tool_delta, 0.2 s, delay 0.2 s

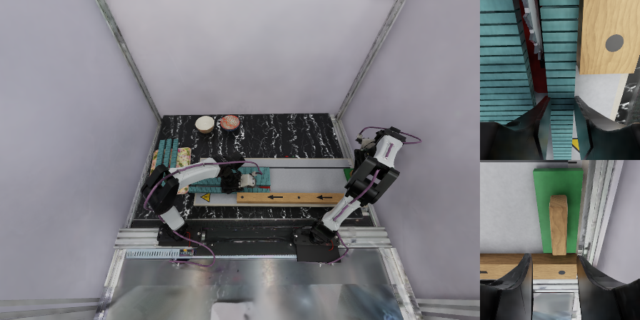R 544 845 472, 0 99 16, 100 1 -1, 47. L -67 908 420, 26 96 -1, -3 0 -100, 26. Camera 979, -2 84 54, 100 2 0

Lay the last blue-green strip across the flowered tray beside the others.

R501500499500500501501 L479504432499499496486
